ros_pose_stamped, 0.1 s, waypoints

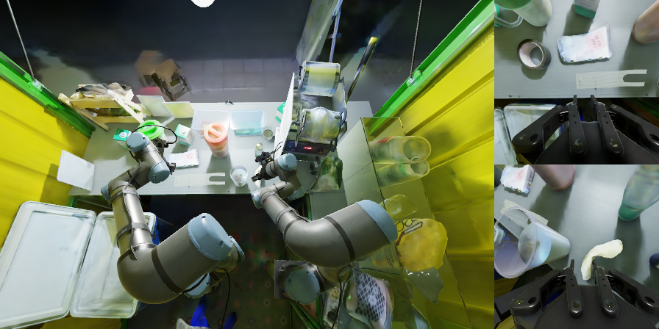R 487 -21 42, 6 43 -90, 54 -77 -33, 35. L 459 422 162, 0 0 -100, 5 -100 0, 30. Camera 118 4 1117, 38 2 -92, 5 -100 -1
right_pose: {position: {x: 0.4874, y: -0.0211, z: 0.0415}, orientation: {x: -0.937, y: -0.271, z: -0.089, w: 0.201}}
right_gripper: {position: 0.0351}
left_pose: {position: {x: 0.4586, y: 0.4225, z: 0.1616}, orientation: {x: -1.000, y: -0.025, z: 0.001, w: 0.001}}
left_gripper: {position: 0.0297}

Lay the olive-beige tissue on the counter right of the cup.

right_pose: {position: {x: 0.4879, y: -0.0209, z: 0.0426}, orientation: {x: -0.938, y: -0.270, z: -0.091, w: 0.199}}
right_gripper: {position: 0.0346}
left_pose: {position: {x: 0.4584, y: 0.4225, z: 0.1615}, orientation: {x: -1.000, y: -0.026, z: 0.002, w: 0.002}}
left_gripper: {position: 0.0302}
